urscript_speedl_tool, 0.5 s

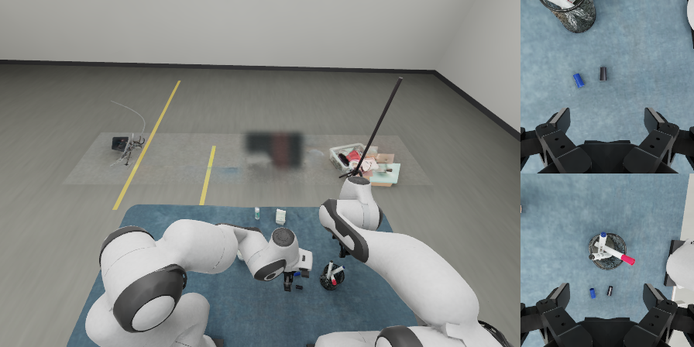R 344 858 421, 2 97 -22, 2 -22 -97, 85. L 158 964 342, 20 98 -1, -19 3 -98, 85. Camera 1124, 2 72 69, 100 -3 0

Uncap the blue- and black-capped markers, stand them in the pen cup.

speedl(in_tool([-0.001, 0.000, 0.000, 0.00, 0.00, 0.00]), a=5) # right
rq_move(0) # right
speedl(in_tool([0.000, 0.000, 0.000, 0.01, -0.01, 0.00]), a=5) # left
rq_move(0) # left
